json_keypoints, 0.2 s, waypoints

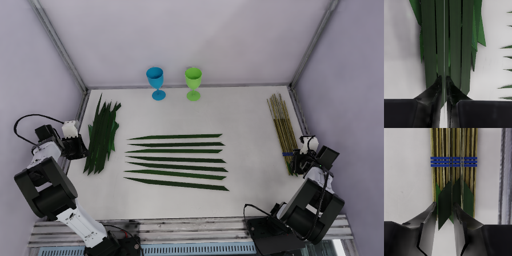R 223 -467 57, 70 -12 -70, -12 -99 4, 21. L 398 422 68, 53 -29 -79, -14 -96 25, 2. Camera -132 26 985, 54 -7 -84, -14 -99 -1
{"right": {"points": [139.1, -453.3, 141.2, 225.9, -447.3, 56.1, 220.9, -487.4, 57.7]}, "left": {"points": [333.7, 456.9, 163.4, 396.3, 411.5, 71.0, 399.5, 432.7, 65.4]}}

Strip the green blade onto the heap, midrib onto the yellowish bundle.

{"right": {"points": [140.5, -455.1, 143.5, 227.8, -454.7, 59.8, 224.0, -484.4, 61.0]}, "left": {"points": [332.2, 456.7, 163.3, 394.0, 411.0, 70.7, 397.0, 430.1, 65.4]}}
